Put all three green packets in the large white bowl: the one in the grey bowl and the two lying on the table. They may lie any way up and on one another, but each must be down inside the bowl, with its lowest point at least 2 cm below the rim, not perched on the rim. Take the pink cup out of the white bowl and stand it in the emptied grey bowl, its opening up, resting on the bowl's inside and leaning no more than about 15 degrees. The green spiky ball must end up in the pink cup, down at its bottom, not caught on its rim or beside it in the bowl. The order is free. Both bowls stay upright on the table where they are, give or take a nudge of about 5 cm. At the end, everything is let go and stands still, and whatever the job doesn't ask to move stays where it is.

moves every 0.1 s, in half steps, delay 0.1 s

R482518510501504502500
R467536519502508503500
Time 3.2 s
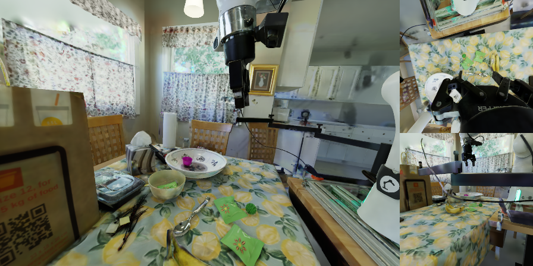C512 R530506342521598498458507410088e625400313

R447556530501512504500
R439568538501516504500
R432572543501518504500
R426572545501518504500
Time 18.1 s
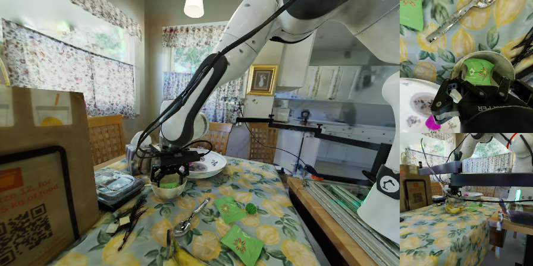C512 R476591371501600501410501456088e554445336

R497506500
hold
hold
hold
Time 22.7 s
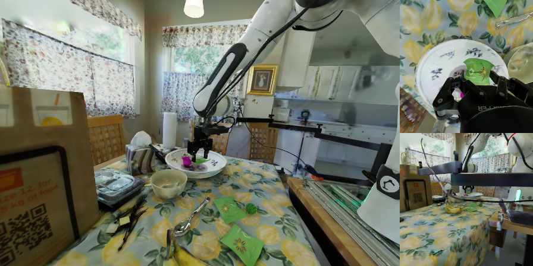C512 R506573407502600498427500432077e572430350

R520476518505490504490
R515476514505492504490
R512476514504492502490
R510476515504494502490
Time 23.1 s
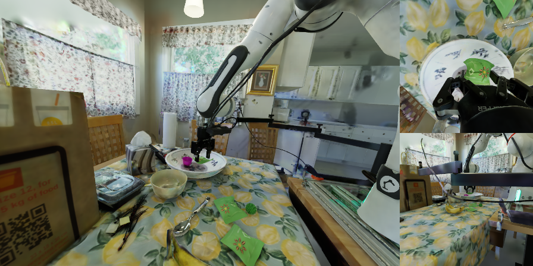C512 R509574410501600498429500429077e573431351

R512478516504494502490
R510480515504494502490
R506480513506496501490
R503480508506496501490
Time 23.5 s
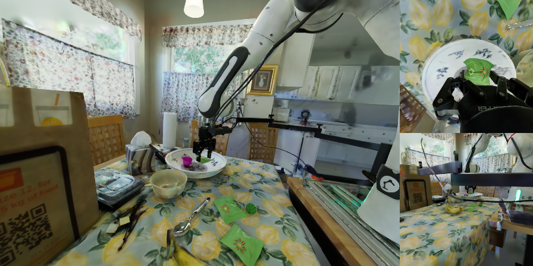C512 R511574411501600498431499428077e574431352

R499478506506498501490
R498478504505498504490
R497476507505498504490
R499476506505498504490
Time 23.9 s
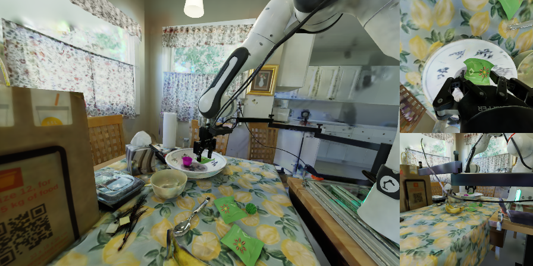C512 R511574412501600498431500428077e574431353

R501478504
R503478500
R505480497
R504486495
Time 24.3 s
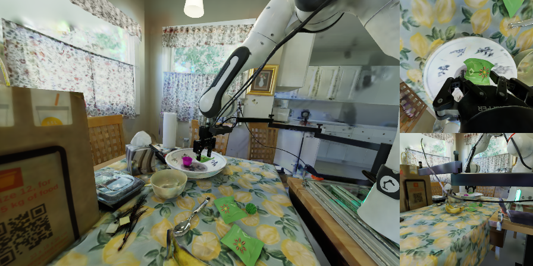C512 R510573413500600500432500427077e574430353

R504492495
hold
hold
R498506501
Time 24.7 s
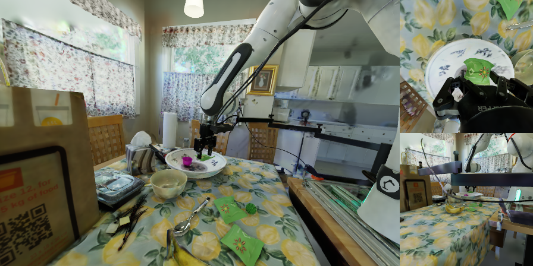C512 R511571412499600500432500427077e576428352

R497504502
R497504502
R497504502
R497504502
R497504502
R497504502
R497504502
R498528504
R499550506
R499550506
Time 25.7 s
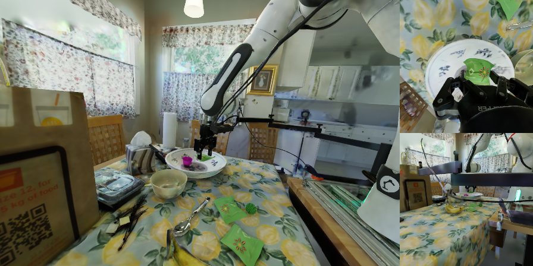C512 R511572412500600500432500427077e575429352

R497556507
R496554508
R492548510
R491540509
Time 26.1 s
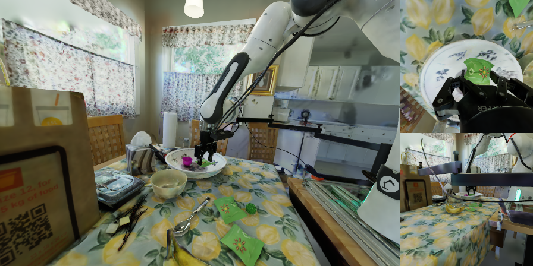C512 R512579412500600501431500427077e573433354

R491534509
R491528509
R491526509
R493518507
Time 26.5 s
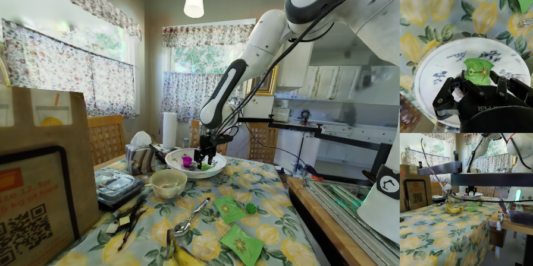C512 R512584412500600501431500427077e571436356

R493518507
R493518507
R495522506
R493518505
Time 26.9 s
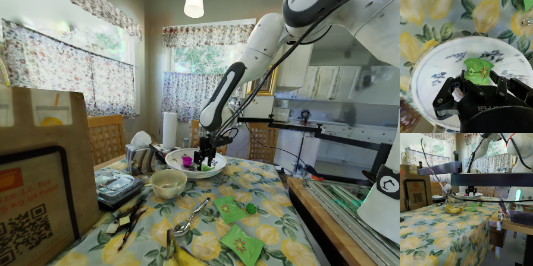C512 R512586412500600501431501427077e570437356

R493514505
R492510506
R493506507
R495504506
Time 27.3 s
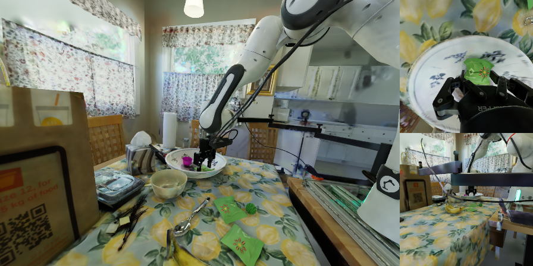C512 R512588412500600501431500427077e570438357

R496504505500500500514
R497502502499500498512
R498502501499500498512
hold
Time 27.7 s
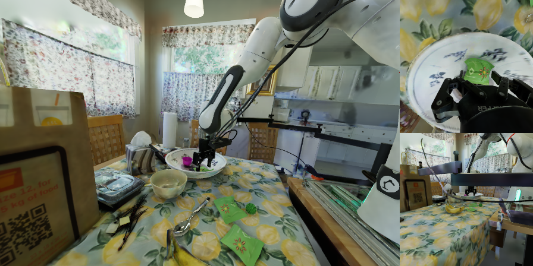C512 R511588413500600501431501427086e570439357

hold
R504500495
R504498495
R502498496
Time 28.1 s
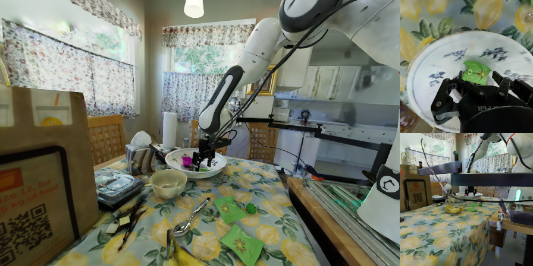C512 R511589413500600501431500427088e569440357

hold
hold
hold
R500474500
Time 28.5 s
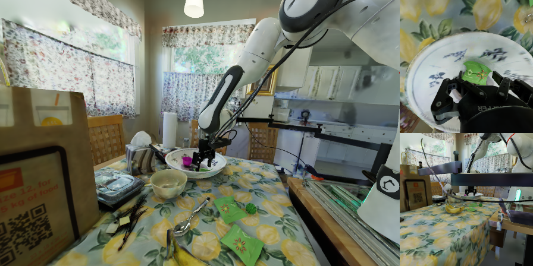C512 R511589413500600500431500427088e570439357

R502450499
R492416510
R484386519
R467396536500498500491
R454418549500498500491
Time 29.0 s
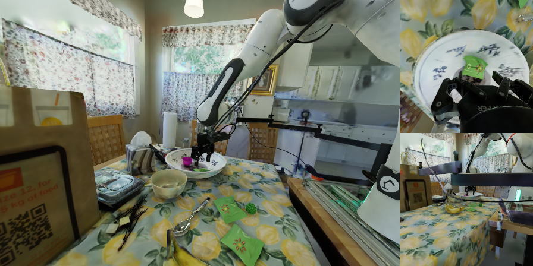C512 R508580415500600500431500427087e571436356

R452450553502498499493
R447482560
R448506561
R448520561
